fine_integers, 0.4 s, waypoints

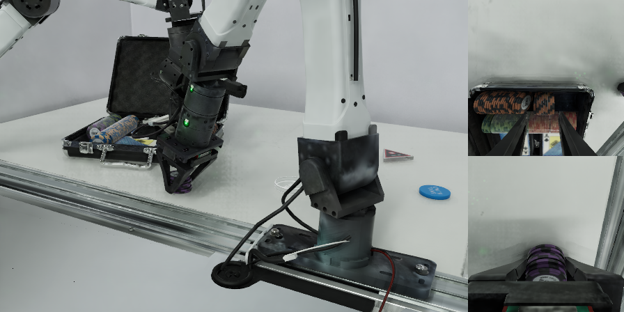R 124 -79 14, 4 34 -94, -99 11 0, 39. L 299 -5 73, 4 -14 -99, -96 -29 0, 44. Camera -497 -514 318, 84 44 -32, 47 -88 1
12357,-7931,1418,-19132,21301,3392,3922,29923,-544,7318,24544,-18112,1813,4367

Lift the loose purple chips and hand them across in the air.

12117,-8453,629,-19290,21497,3210,0,29937,-462,7659,24513,-18151,1872,4432
